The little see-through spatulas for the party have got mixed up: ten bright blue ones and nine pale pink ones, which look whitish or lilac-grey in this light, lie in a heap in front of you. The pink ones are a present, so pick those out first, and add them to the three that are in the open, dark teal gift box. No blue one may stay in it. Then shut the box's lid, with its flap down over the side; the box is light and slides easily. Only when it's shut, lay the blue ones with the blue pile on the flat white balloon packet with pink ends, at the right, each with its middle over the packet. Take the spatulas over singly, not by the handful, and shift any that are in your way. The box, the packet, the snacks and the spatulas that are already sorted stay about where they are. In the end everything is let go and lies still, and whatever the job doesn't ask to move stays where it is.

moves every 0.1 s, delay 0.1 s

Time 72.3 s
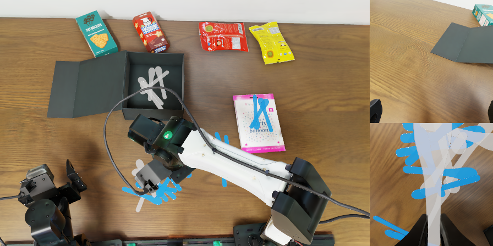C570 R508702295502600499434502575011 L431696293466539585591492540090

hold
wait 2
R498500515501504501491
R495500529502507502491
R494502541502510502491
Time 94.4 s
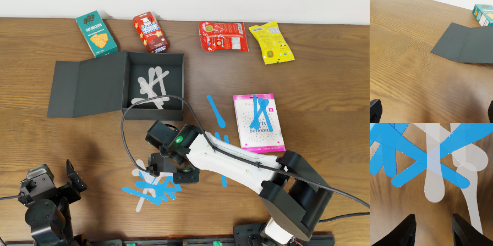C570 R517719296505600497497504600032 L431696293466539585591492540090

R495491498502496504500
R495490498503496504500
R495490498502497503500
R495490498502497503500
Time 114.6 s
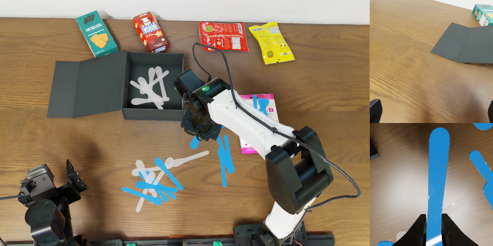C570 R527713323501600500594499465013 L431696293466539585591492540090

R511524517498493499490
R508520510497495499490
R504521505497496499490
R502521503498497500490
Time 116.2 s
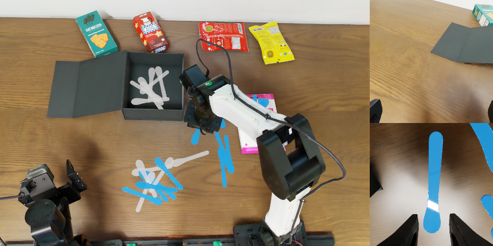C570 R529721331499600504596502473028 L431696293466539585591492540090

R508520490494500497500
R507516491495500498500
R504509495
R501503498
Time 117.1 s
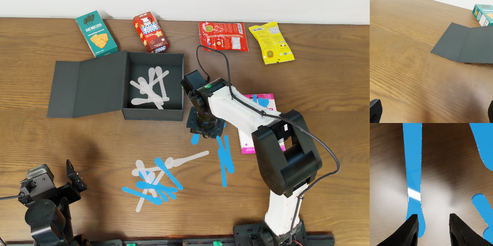C570 R533725326504600494597494476028 L431696293466539585591492540090

R478441504508479507500
R473452495508477507500
R469464485506473506500
R466475478505472505500
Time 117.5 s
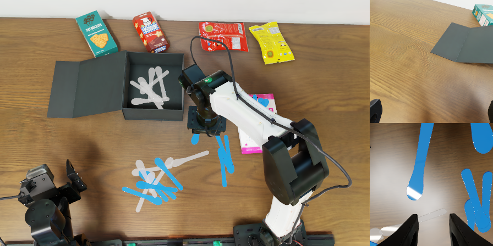C570 R530713323505600494600495495028 L431696293466539585591492540090

R466479474504472505500
R467483469503473504500
R470487465502473504500
R471489464502473503500
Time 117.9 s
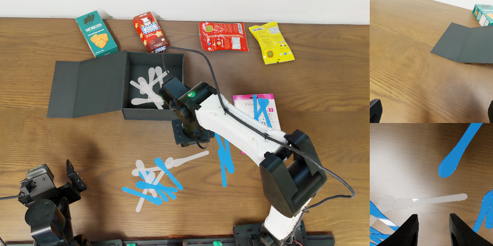C570 R520711315504600497597497524028 L431696293466539585591492540090

R471489463502473503500
R471488466502473504500
R473489468502473504500
R476493472502477504500
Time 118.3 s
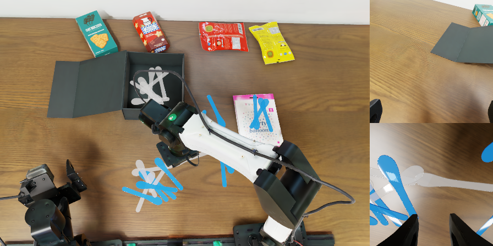C570 R512711303505600497586497550028 L431696293466539585591492540090

R479495475502481504500
R484495482501486504500
R492499488501492503500
R497502491501495503500
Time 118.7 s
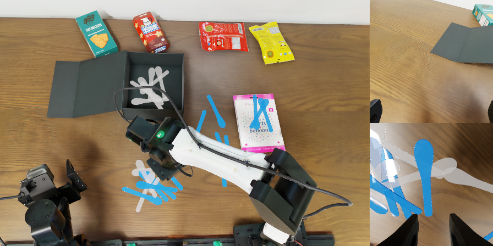C570 R507712297504600498576498565028 L431696293466539585591492540090

R500504491501497502500
R500501492501498503500
R498499493501498503500
R498498494501498503500
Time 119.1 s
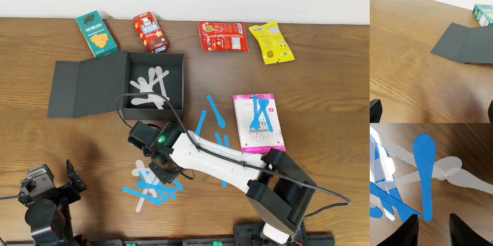C570 R508717296505600498575498566028 L431696293466539585591492540090

R497497494501498504500
R498497494501498503500
R497494494501498503500
R495492496501498504500
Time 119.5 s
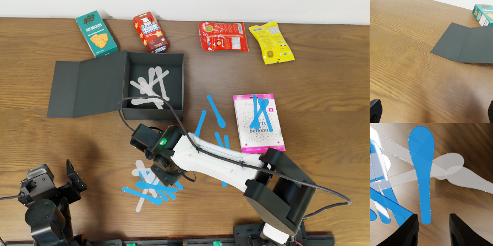C570 R510719295505600497575498566028 L431696293466539585591492540090

R494490496502498504500
R494490496501498504500
R494489496501499504500
R494489496501499504500
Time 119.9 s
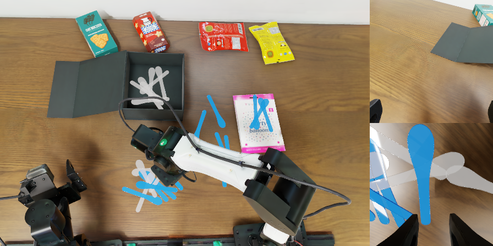C570 R510719295505600498574498567028 L431696293466539585591492540090

R495491497502499503500
R497494498
R498498499
hold
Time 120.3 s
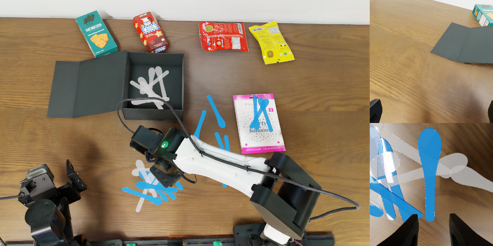C570 R508717294502600499573499568028 L431696293466539585591492540090

hold
R499513499
R497527499
R500533498
R504536497497501496500
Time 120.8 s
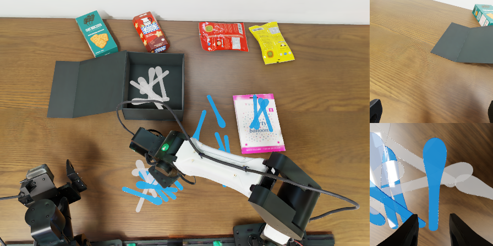C570 R506720295498600502573500568028 L431696293466539585591492540090

R507532496497501495500
R506525497497501496500
R505518497498500497500
R504513498498500497500
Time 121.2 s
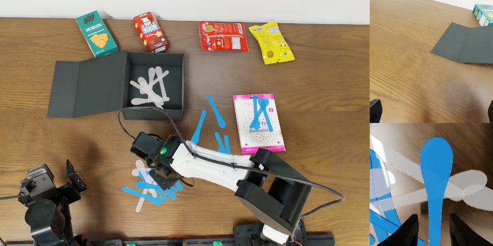C570 R507727294499600501573500568028 L431696293466539585591492540090

R505512497498500497500
R504511498498501497500
R504511498498501497500
R504511498498500497500
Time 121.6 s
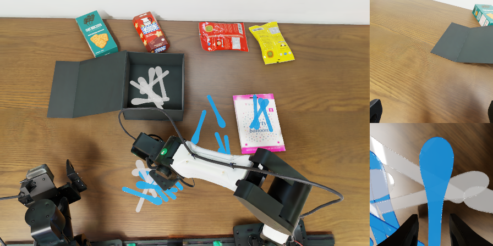C570 R507728294499600501573500568028 L431696293466539585591492540090

R503509498498500497473
R502506499499500498473
R503504499499500498491
R503504499499500498491
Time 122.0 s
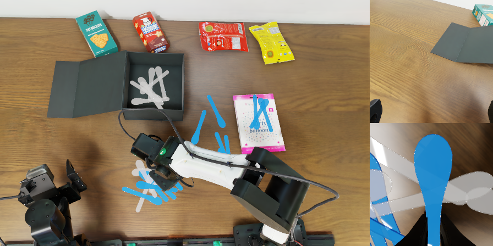C570 R507729294500600500573500568011 L431696293466539585591492540090

R501492500499500498491
R500481501
R496467503
R487453509503500504491
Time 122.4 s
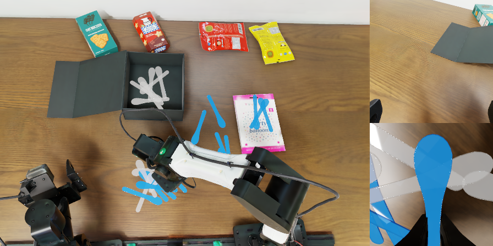C570 R510727292506600497573498568011 L431696293466539585591492540090

R485444510504500506491
R485439510505500507491
R485454510505500508491
R487471508504500507491
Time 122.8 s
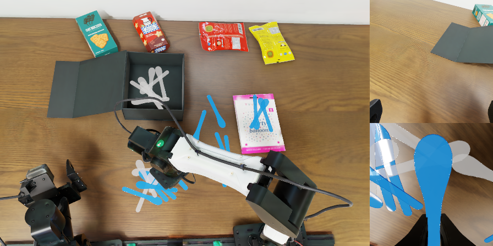C570 R509715293507600496573498568011 L431696293466539585591492540090

R492482506503500505491
R493485505503500504491
R492485506503500505491
R492484506503500505491
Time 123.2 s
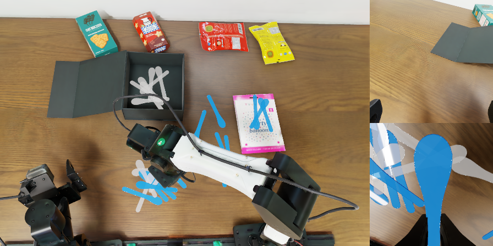C570 R508713293505600497573498568011 L431696293466539585591492540090

R493486505503500504491
R495489504502500503491
R499495502
hold
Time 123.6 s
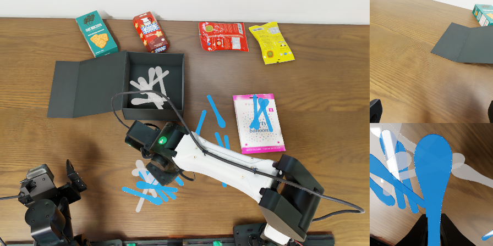C570 R506709294501600499574500568011 L431696293466539585591492540090

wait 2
R507493509500502500491
R514486518
R519487529501503501491
R521491536501503502491
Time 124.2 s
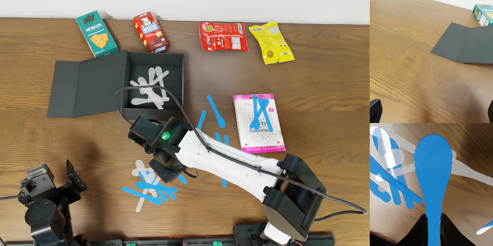C570 R509707297502600499575499566011 L431696293466539585591492540090

R524498535500502500491
R525500535500501500491
R524502534500500500491
R525503535499500499491
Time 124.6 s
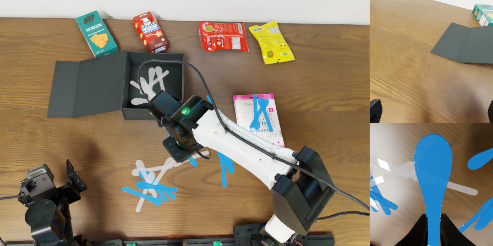C570 R517704309500600500579500561011 L431696293466539585591492540090

R525504535499500499491
R525507535499500498491
R526511533497500497491
R526512533497500497491
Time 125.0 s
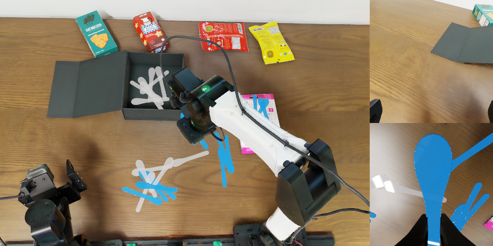C570 R525702320499600502581500558011 L431696293466539585591492540090

R526512534497501498491
R526511534497501498491
R526514533497501498491
R526516533497501498491
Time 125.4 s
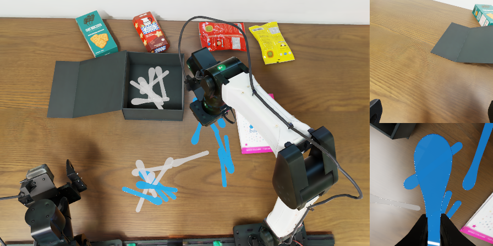C570 R533702332499600502584500555011 L431696293466539585591492540090

R522527526496501498491
R518537521496501498491
R511544511496501498491
R507545503496501498491
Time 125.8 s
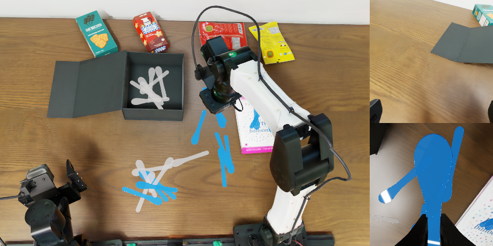C570 R539707341499600502585500552011 L431696293466539585591492540090

R507545494494501497491
R509539490493501497491
R509536490493501497491
R508534490493501497491
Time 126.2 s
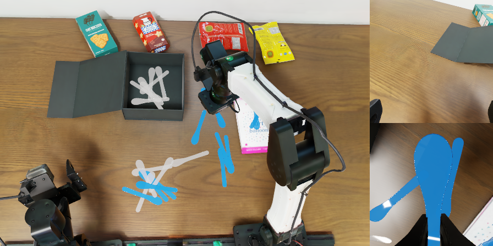C570 R539714343498600504586499552011 L431696293466539585591492540090

R508534490493502497491
R509535490493502497491
R509533490493502497491
R509532489493502497491
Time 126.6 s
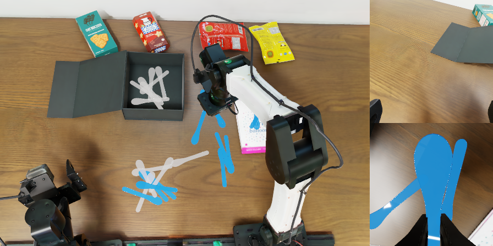C570 R539717344498600504586499552011 L431696293466539585591492540090

R509530489493502497491
R509529489493502497491
R509528490494502497491
R509527489494502497519
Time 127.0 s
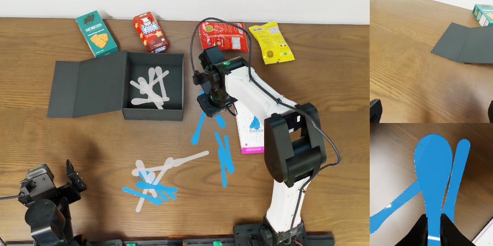C570 R539720344498600504586500552011 L431696293466539585591492540090

R509526489493502497519
R509524489493502497513
R509523489494502497500
R509522490494502497500
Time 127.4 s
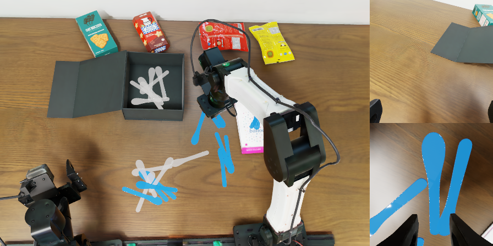C570 R539721343498600504586500552028 L431696293466539585591492540090

R509522490494502497500
R507518491495501498500
R505511495497501499500
R502504498
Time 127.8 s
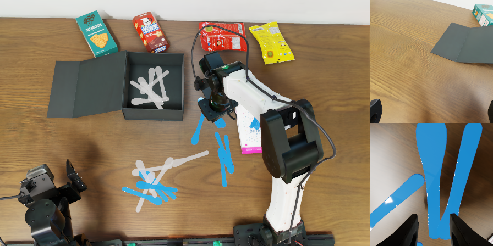C570 R541725341500600499586500550028 L431696293466539585591492540090

hold
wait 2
R499477499500495500500
R498453498500491500500
R491443498502487501500
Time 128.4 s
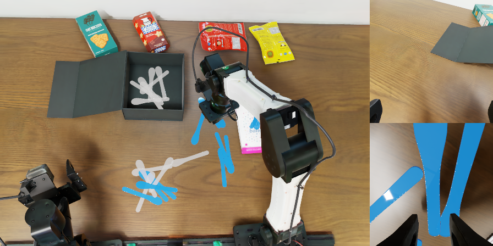C570 R542725338502600494586501551028 L431696293466539585591492540090

R481438504509485504500
R475449493510482505500
R468462482508479504500
R467474473506479503500
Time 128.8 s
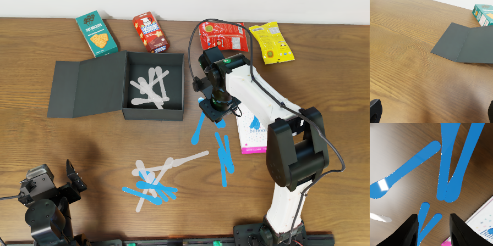C570 R539713335502600495579501561028 L431696293466539585591492540090

R471484465503480501500
R472488464502481501500
R472487465503482502500
R472487466503482503500
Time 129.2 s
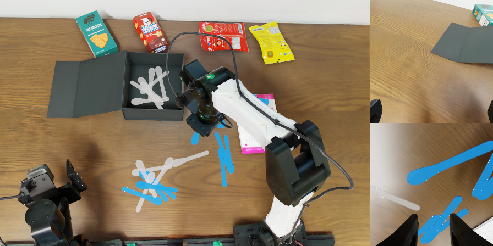C570 R530711324503600495566502575028 L431696293466539585591492540090

R471487466504482503500
R471487466503482503500
R471488465503482503500
R472488465503483503500
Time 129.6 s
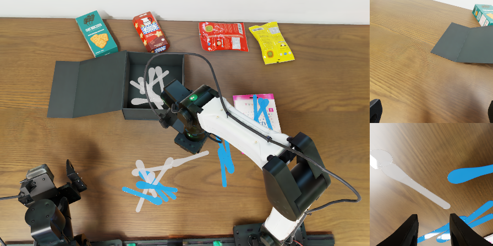C570 R522711313504600495552502585028 L431696293466539585591492540090

R472488465503483503500
R472488465503483503495
R472489465503483504495
R472489465503483504500
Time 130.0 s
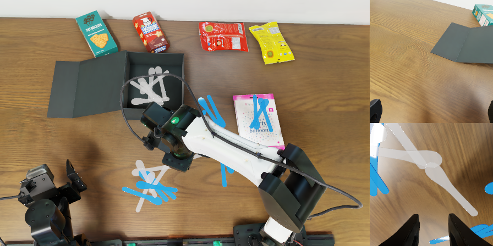C570 R513711301505600496536502593025 L431696293466539585591492540090

R473489465502483504500
R481489476502488503500
R482492479502489504500
R482495481502489504500
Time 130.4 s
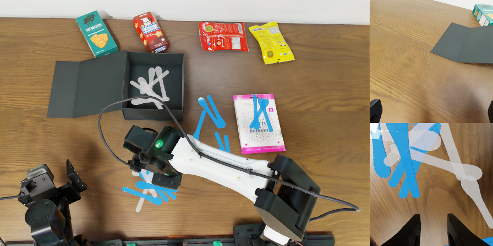C570 R507711291505600497522502598024 L431696293466539585591492540090

R482496480502489503500
R491502485501492502500
R497506491501495502500
R502508493500496501500
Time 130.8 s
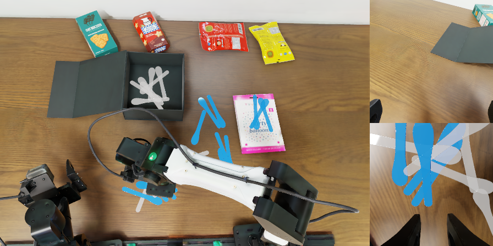C570 R503712287502600499515501599024 L431696293466539585591492540090

R502506493500496500500
R501504494501496501500
R500504494501496501500
R501504494501496501500
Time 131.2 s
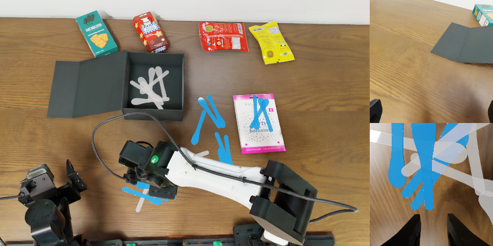C570 R504716286503600499515501599024 L431696293466539585591492540090

R500503494501496501500
R500500494500497501500
R498497495500497501500
R497495496501497502500
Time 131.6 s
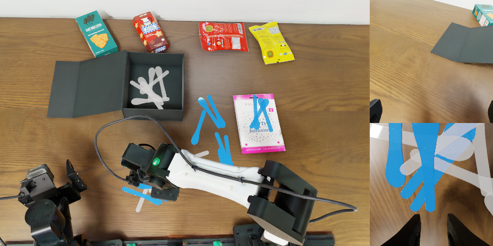C570 R505718286503600498514501599024 L431696293466539585591492540090

R497495496501497502500
R497495496501497502500
R496495496501496502500
R496495497501497502500
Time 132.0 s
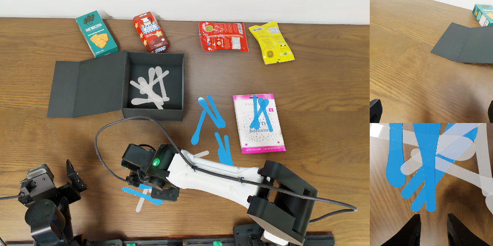C570 R505718285503600498514501599024 L431696293466539585591492540090

R497495498
R498495500
R499496500
R499497500
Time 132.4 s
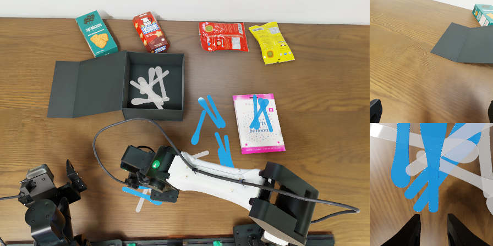C570 R504717285502600499512501599024 L431696293466539585591492540090

hold
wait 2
R499512500
R497525500
R499532499
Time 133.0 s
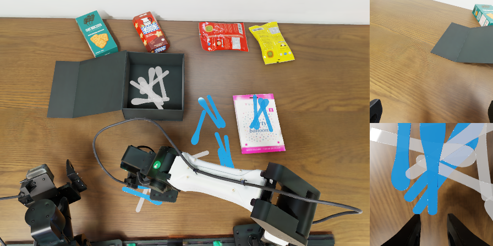C570 R503718285499600500511500599024 L431696293466539585591492540090

R504536497498500496500
R507532497498501494500
R507525497498501495500
R504517498498501496500
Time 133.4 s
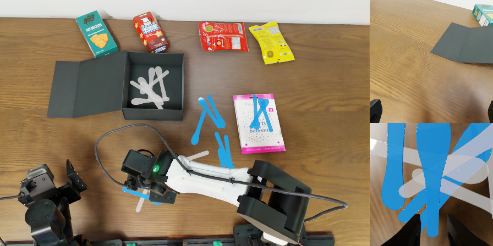C570 R502725285499600500511500599024 L431696293466539585591492540090

R504514498498501496500
R504512498498501496500
R504511498499501497500
R504511499499501497500
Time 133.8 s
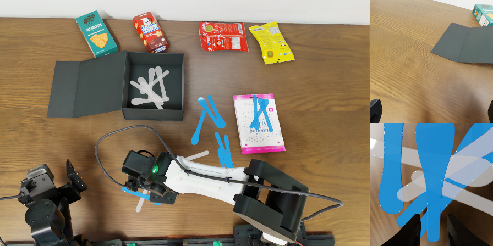C570 R503727285499600500511500599024 L431696293466539585591492540090

R504511499499501497500
R504509499499501497477
R503506499499501498477
R503506501500501498490
